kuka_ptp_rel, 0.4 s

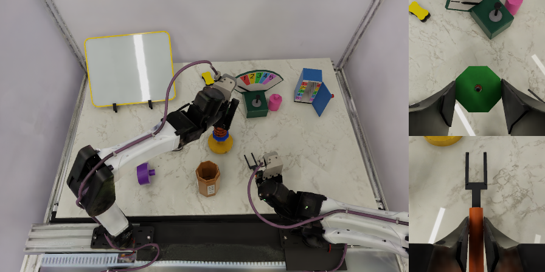R joints 65 45 14 -12 40 30, 176 -150 69, 82 25 -51, 30 -95 1, 18. L joints -48 95 77 -13 -16 -8, 354 -24 212, 75 -43 -51, -50 -87 0, 58. Camera -165 11 963, 50 3 -87, 0 -100 -3

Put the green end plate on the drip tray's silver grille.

R: GRIP(0.3)
L: PTP_REL {A1 0.03, A2 -0.06, A3 0.00, A4 0.01, A5 0.02, A6 0.01}
L: GRIP(16.7)
